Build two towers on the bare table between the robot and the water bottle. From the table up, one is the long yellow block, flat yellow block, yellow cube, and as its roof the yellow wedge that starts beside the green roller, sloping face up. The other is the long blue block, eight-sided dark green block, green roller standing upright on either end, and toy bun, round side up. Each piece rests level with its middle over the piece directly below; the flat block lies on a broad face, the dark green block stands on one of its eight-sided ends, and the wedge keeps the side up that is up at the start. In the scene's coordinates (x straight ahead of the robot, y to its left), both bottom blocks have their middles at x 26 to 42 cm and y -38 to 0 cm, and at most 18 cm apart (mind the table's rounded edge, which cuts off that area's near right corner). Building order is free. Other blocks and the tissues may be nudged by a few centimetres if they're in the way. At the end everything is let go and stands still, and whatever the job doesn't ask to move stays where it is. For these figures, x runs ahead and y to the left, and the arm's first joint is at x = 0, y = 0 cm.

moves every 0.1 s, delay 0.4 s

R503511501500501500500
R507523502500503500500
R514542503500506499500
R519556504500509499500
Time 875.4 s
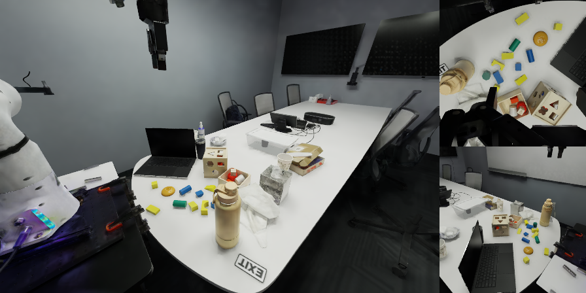C526 R458505380492600503453494588088e360437317

R524568504500513499500
R526575505500516499500
R528577505500519499500
R528577506500521499500
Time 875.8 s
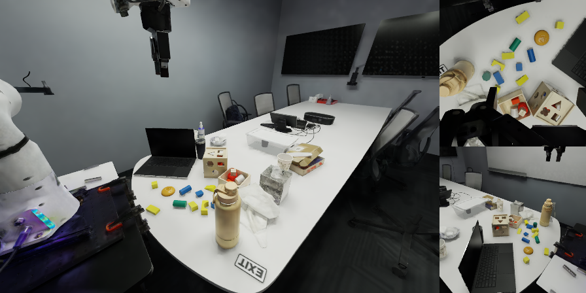C526 R459511381492600502455494589088e362436318

R528575507500523499490
R528574508500524498490
R529573508500525498492
R529573508500525499500
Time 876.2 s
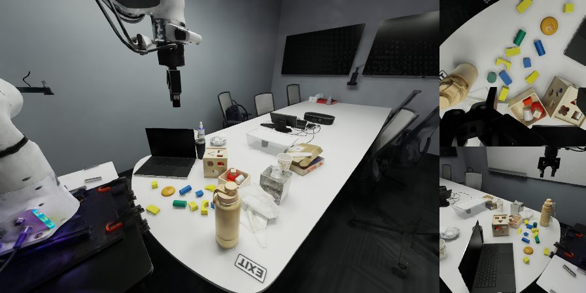C526 R467533382494600502469496595088e370435324

R529573509500525499500
R529573509500525499500
R529574509499526499500
R531574510499526499500
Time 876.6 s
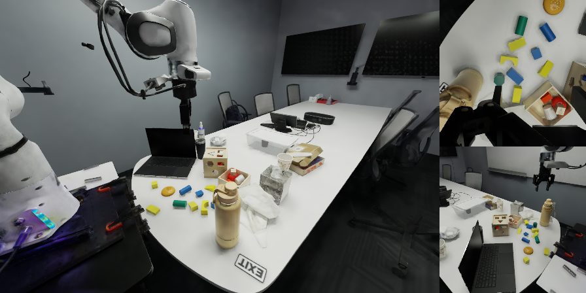C526 R474556383496600502491497600078e383435333

R532575510499525499500
R533576510499524499500
R533578509499523499500
R532580509499522499500
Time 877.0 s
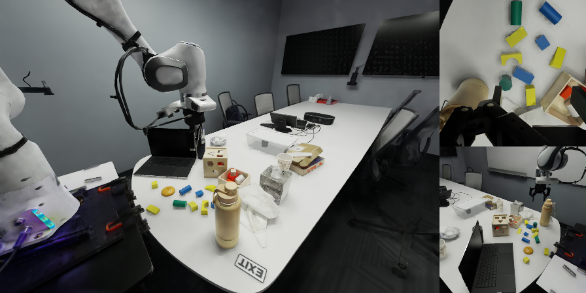C526 R480578384498600502515498599078e399439343

R530580508499520499500
R528579508499518499500
R523571507499515498500
R520563507499512498500
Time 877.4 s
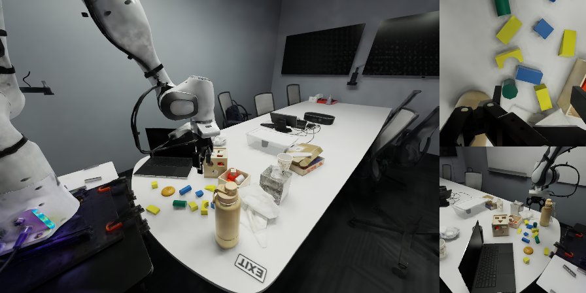C526 R487600386499600501537500593078e416449353

R515549507500509498500
R513538508500507498500
R510522508501505498500
R508511508501504499500
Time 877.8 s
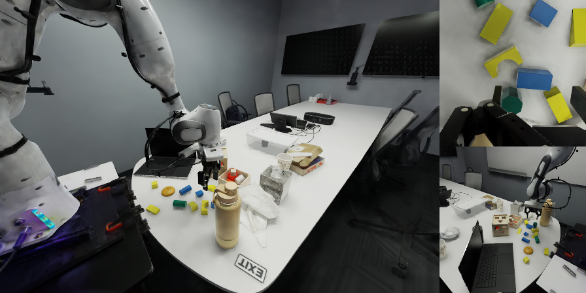C526 R492622386498600500552501585078e430464362

R507503508501503499500
R505499507501503499500
R504499506
R502499505
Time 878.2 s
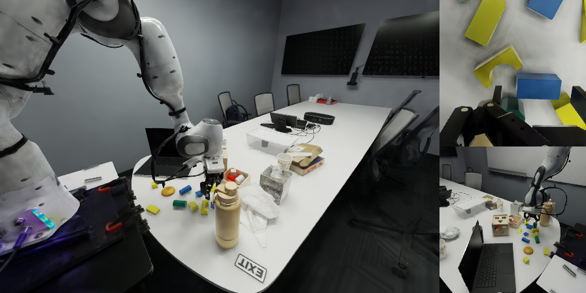C526 R494634386499600498556502583078e436474365

R502500505
R501500503
hold
hold
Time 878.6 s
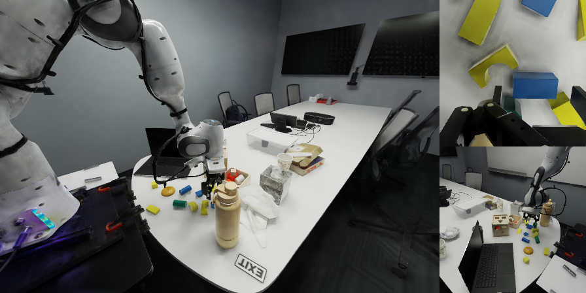C526 R495634387499600499557501582078e436475366

hold
hold
hold
hold
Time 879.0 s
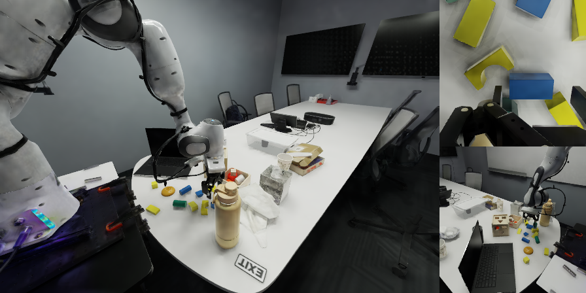C526 R495634388500600499559501581078e436475366

R504508500
R507516500
R508526500
R507533499
R505533498
R503530499
R502522500
R501515500
R502508501
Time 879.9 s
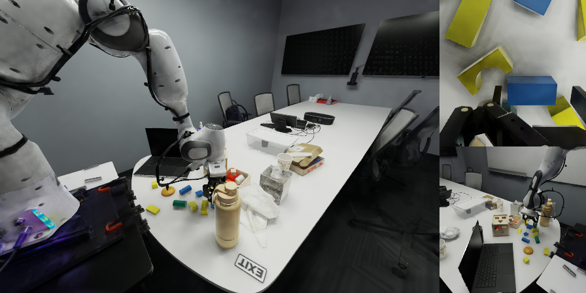C526 R496640388499600498559502581078e438480368

R502503501
R503500501
R502499501
R502499501
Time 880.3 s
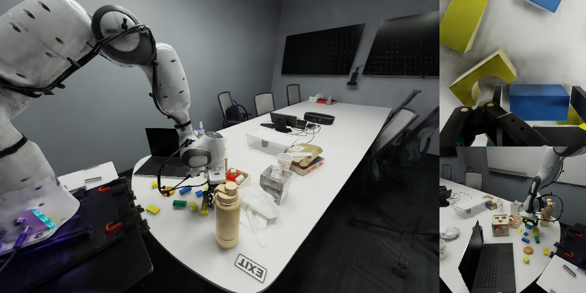C526 R496647387499600498559502581078e441486369

hold
R501499500502499499460
R501499499501498500460
R500500499501498500460
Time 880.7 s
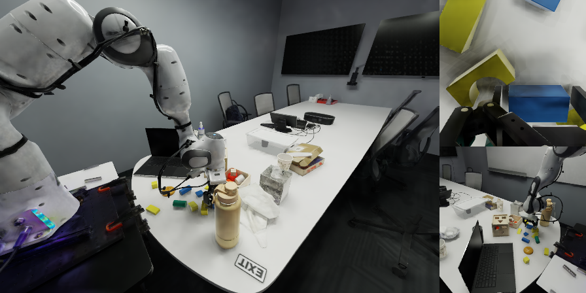C526 R496648387499600498559502581078e441487369

R499500499500498500460
R498489499500499500460
R498479499500499500460
R498458499500499500460
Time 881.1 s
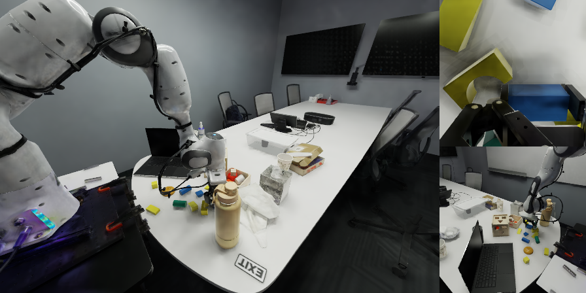C526 R497648387500600500559500581062e441487368

R497440498
R484427502499501501490
R471421506498502502490
R447445507498505503490
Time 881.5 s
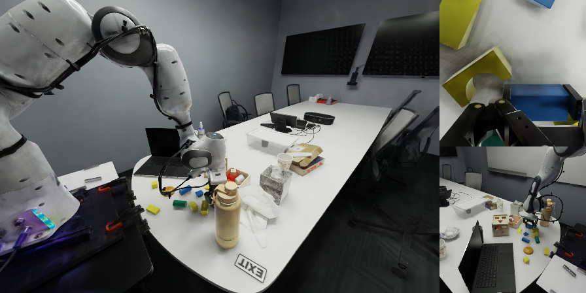C526 R498646388501600500558499581060e441485367

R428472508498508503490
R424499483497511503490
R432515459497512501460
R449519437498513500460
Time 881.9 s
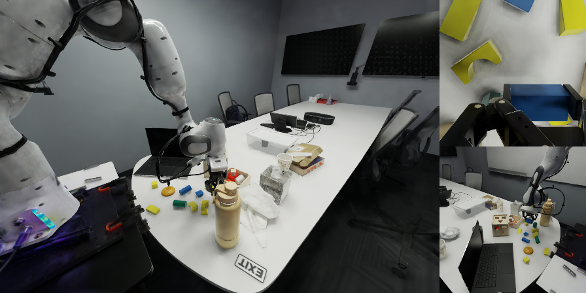C526 R498630391503600502558497581060e435474366

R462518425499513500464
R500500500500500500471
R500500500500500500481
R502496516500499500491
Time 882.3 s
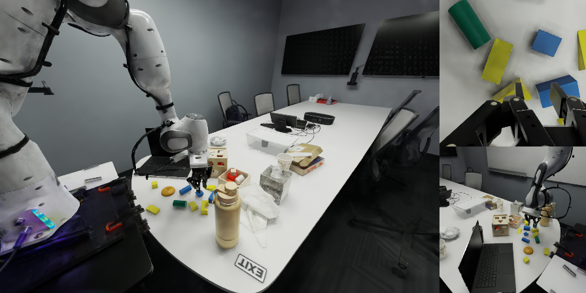C526 R478630388500600500565499576032e429467367

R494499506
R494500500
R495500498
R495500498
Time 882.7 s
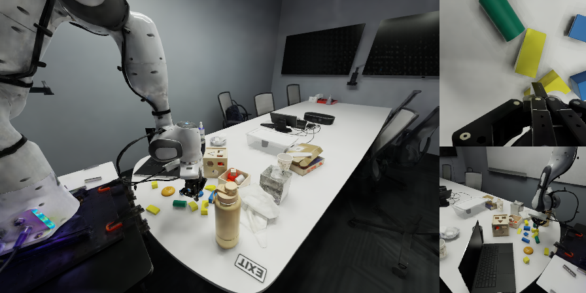C526 R475632379502600500568499573000e432468363

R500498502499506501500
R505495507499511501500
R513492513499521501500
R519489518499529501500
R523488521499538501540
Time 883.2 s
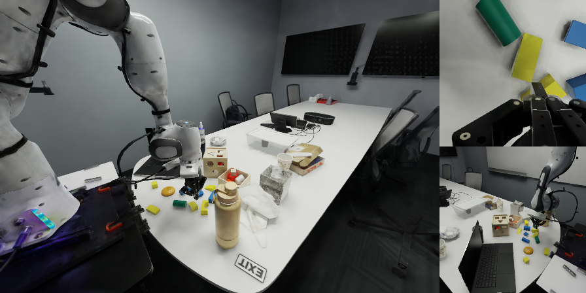C526 R474632380502600500568499573000e431468364

R525488522499543501540
R525490522499546501540
R525494522499548501540
R525501521498546501532
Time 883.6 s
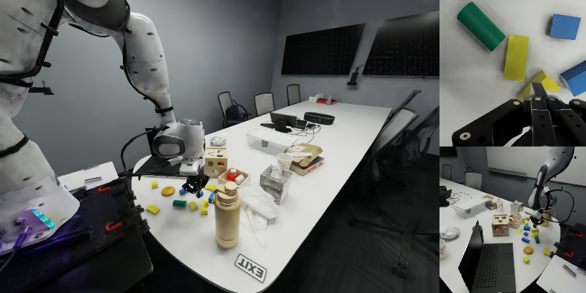C526 R477631383501600500582499557001e429467368

R526506519498545501523
R524513516498538501513
R522518514498533501500
R516520509499525500500
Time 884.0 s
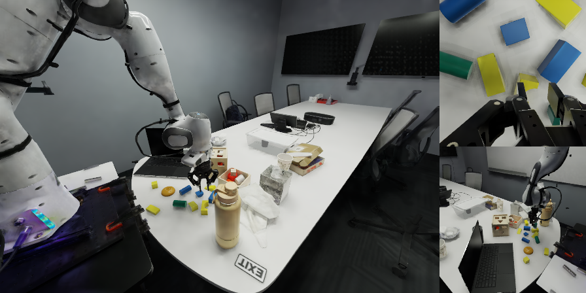C526 R484627389500600500599500514036e425468374

R513521506499519500500
R508515503499512500500
R507509502499507500500
R506503503499504500500
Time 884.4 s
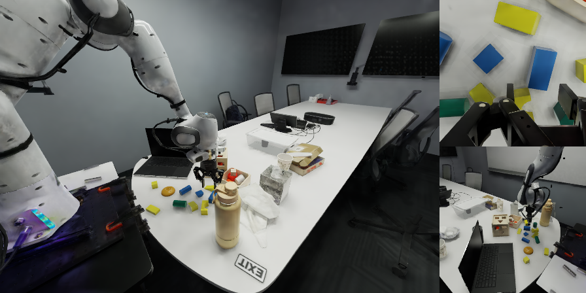C526 R489629394499600499597501476054e424473380

R505500503
R504499502
R503499501
R502500501
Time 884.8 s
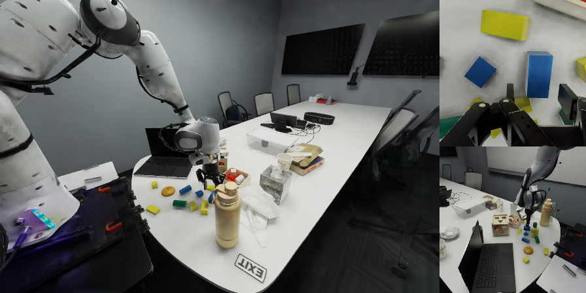C526 R490634394499600499594501465054e425477382

hold
hold
hold
hold
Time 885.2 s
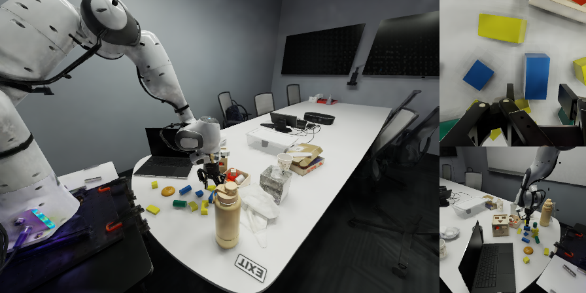C526 R491634395499600499593501463054e425478383

hold
hold
hold
R504507501
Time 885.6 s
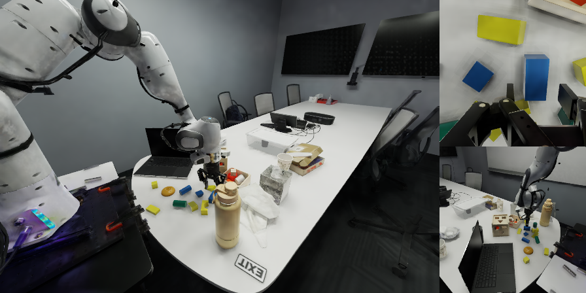C526 R491634395499600498593501463054e425478384

R508515501
R509524500501499500500
R508531499
R505532499
R503529501
R502522502502498498500
R502515503503498497500
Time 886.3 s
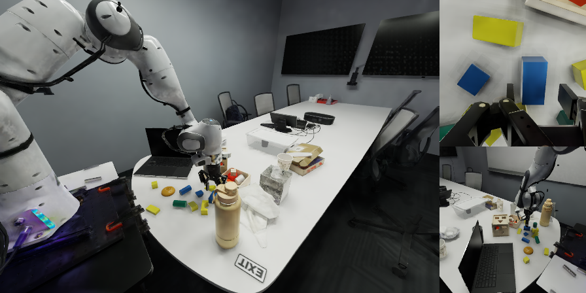C526 R493637395499600498593500463054e426481384

R503509503503498497500
R503504503503498498500
R504501502502498498500
R504500502502498498500
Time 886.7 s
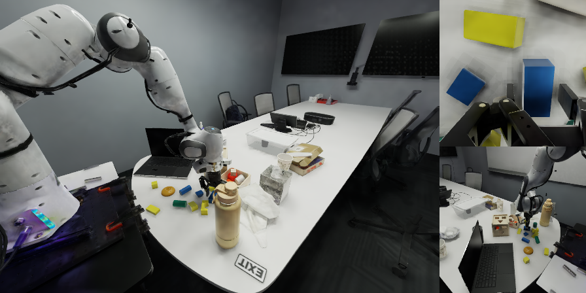C526 R492645394497600497592502462054e429487385

R503501502502498498500
R503501502502498498500
R502501501502499498460
R502500500501499499460
